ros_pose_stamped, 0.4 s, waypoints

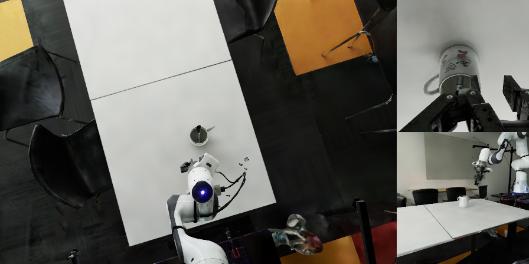R 604 -73 222, 29 -3 -96, 16 99 2, 32. Camera 613 -89 1557, 8 -2 -100, -31 -95 0
pose: {position: {x: 0.6043, y: -0.0728, z: 0.2219}, orientation: {x: 0.083, y: 0.986, z: 0.000, w: 0.145}}
gripper: {position: 0.0324}

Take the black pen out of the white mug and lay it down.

pose: {position: {x: 0.7085, y: -0.1175, z: 0.1388}, orientation: {x: 0.167, y: 0.970, z: -0.029, w: 0.172}}
gripper: {position: 0.0320}
